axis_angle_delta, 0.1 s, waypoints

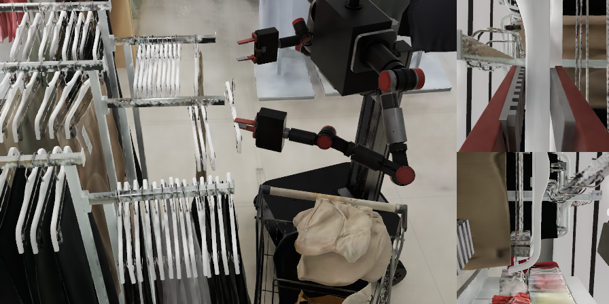R 421 -195 1172, 100 4 1, -1 -1 100, 70. L 603 297 1207, 80 -60 1, 0 -2 -100, 13. Base. Head 0 32. Camera 1112 1710 2384, -24 -72 -66, -95 32 0

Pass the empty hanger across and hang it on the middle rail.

right position: 0.0 0.0 0.0; rotation: 0.00 -0.96 0.27 0.1; gripper: 7.0
left position: 1.4 5.3 0.0; rotation: 0.42 0.10 0.90 1.8; gripper: 0.0
base: 0.0 0.0 0.0
head: 0.0 -0.1
